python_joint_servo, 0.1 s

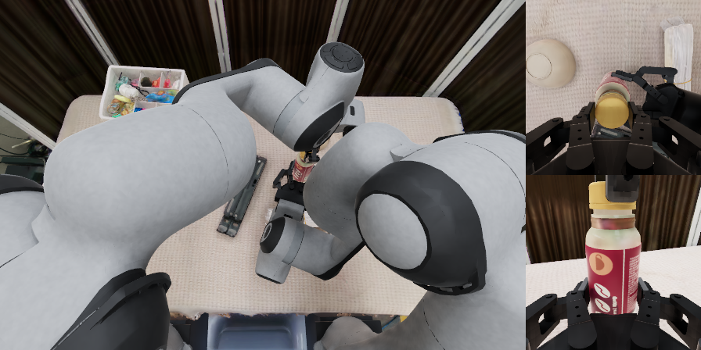R joints -7 32 36 -155 -135 85 124, 471 -154 80, 93 -33 -16, -34 -94 0, 48. L joints -35 20 -7 -108 5 128 5, 477 -156 185, 2 1 -100, -100 7 -2, 37. Camera 144 -36 845, 37 0 -93, -2 -100 -1
right.servo_j([-0.123, 0.554, 0.626, -2.707, -2.353, 1.489, 2.157])
right.gripper.move(0.048)
left.servo_j([-0.604, 0.346, -0.117, -1.892, 0.083, 2.237, 0.094])
left.gripper.move(0.037)

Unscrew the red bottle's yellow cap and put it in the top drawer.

right.servo_j([-0.122, 0.553, 0.629, -2.710, -2.350, 1.492, 2.153])
right.gripper.move(0.008)
left.servo_j([-0.621, 0.322, -0.091, -1.882, 0.036, 2.200, -0.116])
left.gripper.move(0.000)
